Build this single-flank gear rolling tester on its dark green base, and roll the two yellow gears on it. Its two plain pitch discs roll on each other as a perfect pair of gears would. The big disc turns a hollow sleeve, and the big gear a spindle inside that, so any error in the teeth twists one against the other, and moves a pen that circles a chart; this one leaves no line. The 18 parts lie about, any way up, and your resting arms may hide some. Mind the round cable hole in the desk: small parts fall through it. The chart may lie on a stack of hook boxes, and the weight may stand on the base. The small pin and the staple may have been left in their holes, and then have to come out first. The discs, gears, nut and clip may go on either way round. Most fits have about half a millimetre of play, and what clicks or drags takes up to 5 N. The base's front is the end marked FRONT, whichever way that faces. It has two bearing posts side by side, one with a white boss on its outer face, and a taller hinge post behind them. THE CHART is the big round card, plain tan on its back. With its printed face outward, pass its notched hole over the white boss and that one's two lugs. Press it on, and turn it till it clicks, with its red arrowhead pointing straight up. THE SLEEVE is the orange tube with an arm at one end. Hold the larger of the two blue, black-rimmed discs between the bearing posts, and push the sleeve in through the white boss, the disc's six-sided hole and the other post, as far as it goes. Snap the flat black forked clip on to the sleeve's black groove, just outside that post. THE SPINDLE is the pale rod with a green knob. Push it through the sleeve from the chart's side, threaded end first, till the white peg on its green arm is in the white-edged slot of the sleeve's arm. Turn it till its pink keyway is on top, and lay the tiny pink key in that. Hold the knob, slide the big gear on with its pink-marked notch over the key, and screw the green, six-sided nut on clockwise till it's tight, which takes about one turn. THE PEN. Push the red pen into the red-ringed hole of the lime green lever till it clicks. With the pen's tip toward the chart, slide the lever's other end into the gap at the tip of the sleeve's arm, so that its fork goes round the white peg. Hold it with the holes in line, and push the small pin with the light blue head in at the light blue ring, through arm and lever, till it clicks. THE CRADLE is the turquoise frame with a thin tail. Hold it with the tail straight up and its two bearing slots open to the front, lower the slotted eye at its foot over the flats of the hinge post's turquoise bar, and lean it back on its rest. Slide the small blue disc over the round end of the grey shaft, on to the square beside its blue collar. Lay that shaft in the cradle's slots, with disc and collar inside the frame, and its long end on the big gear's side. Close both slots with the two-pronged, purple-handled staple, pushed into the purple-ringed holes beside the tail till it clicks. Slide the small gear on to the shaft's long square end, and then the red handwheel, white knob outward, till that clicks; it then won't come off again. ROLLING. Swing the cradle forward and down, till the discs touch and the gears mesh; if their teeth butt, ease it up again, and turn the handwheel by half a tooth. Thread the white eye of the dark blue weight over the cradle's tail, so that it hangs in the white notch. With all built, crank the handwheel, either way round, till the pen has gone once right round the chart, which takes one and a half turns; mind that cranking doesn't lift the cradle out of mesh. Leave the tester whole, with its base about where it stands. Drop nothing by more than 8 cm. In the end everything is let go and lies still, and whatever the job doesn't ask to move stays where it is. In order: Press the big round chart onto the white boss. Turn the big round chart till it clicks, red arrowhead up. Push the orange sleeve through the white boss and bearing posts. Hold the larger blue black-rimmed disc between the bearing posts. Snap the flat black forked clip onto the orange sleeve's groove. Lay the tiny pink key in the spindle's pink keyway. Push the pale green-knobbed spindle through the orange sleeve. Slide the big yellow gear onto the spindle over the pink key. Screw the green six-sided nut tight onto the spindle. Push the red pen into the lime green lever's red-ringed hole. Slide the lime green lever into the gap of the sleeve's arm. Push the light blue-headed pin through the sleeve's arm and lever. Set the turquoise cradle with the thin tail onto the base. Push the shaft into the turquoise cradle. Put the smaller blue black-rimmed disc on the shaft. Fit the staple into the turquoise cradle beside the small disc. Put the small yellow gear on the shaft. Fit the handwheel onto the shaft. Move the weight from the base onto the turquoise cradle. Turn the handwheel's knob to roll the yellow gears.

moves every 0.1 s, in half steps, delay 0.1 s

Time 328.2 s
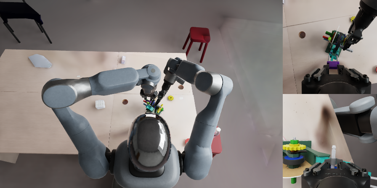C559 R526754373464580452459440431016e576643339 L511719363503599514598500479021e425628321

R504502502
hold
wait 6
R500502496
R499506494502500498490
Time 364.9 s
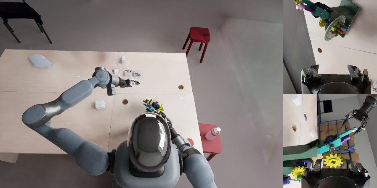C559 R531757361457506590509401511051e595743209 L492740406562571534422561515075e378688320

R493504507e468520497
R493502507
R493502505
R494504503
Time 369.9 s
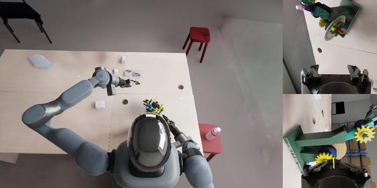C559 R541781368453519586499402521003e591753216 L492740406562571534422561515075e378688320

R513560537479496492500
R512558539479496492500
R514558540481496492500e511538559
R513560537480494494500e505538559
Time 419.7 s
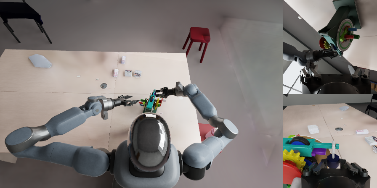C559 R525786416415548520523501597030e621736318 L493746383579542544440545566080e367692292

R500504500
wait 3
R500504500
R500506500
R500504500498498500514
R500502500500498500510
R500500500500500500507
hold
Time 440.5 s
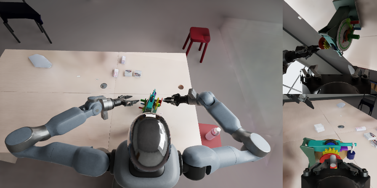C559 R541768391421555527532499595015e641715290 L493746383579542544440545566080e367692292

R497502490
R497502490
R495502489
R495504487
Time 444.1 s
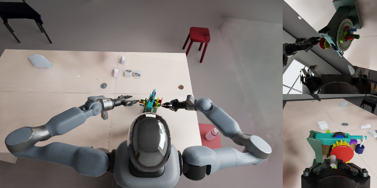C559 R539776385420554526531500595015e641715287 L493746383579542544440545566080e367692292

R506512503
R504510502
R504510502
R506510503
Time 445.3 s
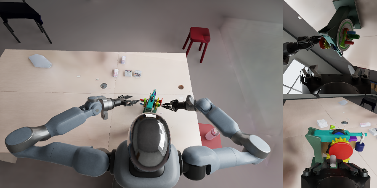C559 R540779385420554526531500595015e641716288 L493746383579542544440545566080e367692292

R504502504
R504500502
hold
hold
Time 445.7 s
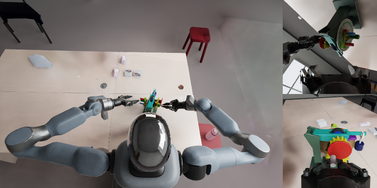C559 R540780386420554526531500595015e641717288 L493746383579542544440545566080e367692292

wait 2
R502498502500500498515
R502500502500500498515
R500498500500500500512
R494496497
R494496497
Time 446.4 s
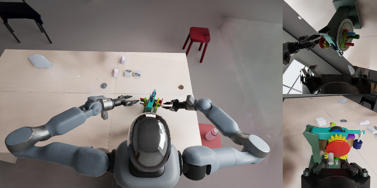C559 R541780386421555526532500595028e641717288 L493746383579542544440545566080e367692292

R496498498
R496498498
R515486493
R535474487
R547468486
R545466486
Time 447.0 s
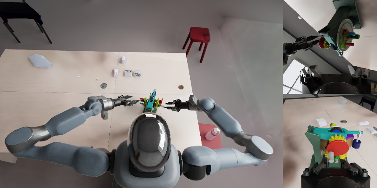C559 R546777385421555526532500595028e642713285 L493746383579542544440545566080e367692292

R543466486
R543468486
R525482492
R508494499
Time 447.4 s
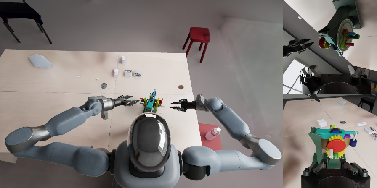C559 R554771382421555527532500595028e644707280 L493746383579542544440545566080e367692292

hold
hold
hold
hold
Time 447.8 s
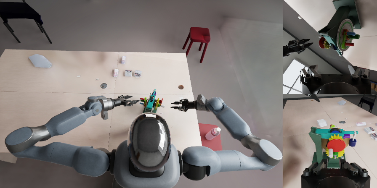C559 R555771382421555527532500595028e644706279 L493746383579542544440545566080e367692292

hold
hold
hold
hold
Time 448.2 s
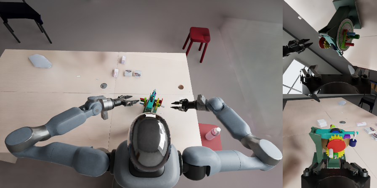C559 R555771382421555526531500595028e644706279 L493746383579542544440545566080e367692292

hold
hold
hold
hold
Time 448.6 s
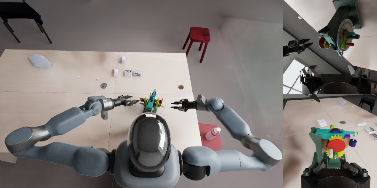C559 R555771382421555526531500595028e644706279 L493746383579542544440545566080e367692292

done
